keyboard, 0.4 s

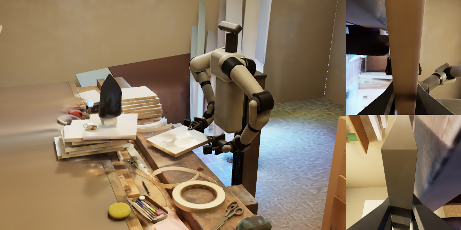R 93 808 1954, -64 4 -77, 4 100 1, 19. L 187 806 1841, -59 1 81, -4 -100 -2, 19. Camera 913, 0 34 94, 100 0 0

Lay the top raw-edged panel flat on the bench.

R> f14 s2 i1 l1 x19 L> d1 f14 s1 i1 l1 x19
